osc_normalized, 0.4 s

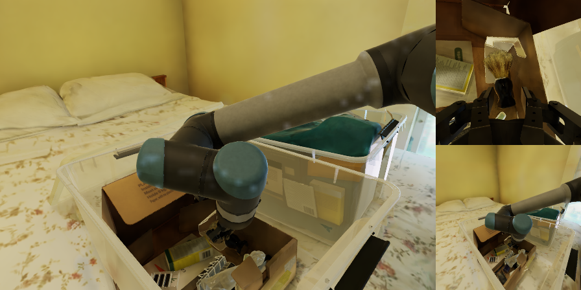R 516 412 23, 42 -33 -85, -7 -94 33, 38. Camera 170 734 445, 70 -58 -41, -65 -76 -3

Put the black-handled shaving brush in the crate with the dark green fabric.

[0.001, 0.000, -0.005, 0.000, 0.000, 0.000, 0.10]
